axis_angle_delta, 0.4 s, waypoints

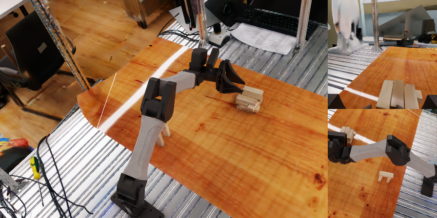R 598 -41 62, 31 -95 -5, -95 -31 0, 42. Camera -165 -516 1002, 41 53 -74, 63 -76 -19

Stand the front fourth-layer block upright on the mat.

position: 0.3 -1.4 -0.2; rotation: 0.06 0.75 0.66 0.5; gripper: 4.2
